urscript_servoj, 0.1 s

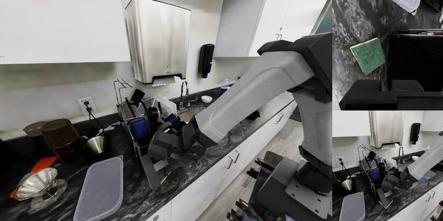R joints 54 124 72 -15 30 -42, 335 275 236, 61 -1 -79, 79 0 61, 0. Camera 84 463 620, 75 -47 -47, -53 -84 -1
servoj([0.9455, 2.1715, 1.2649, -0.2542, 0.5267, -0.7335])
rq_move(255)

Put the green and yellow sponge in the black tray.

servoj([0.9519, 2.1843, 1.2791, -0.2405, 0.5494, -0.7423])
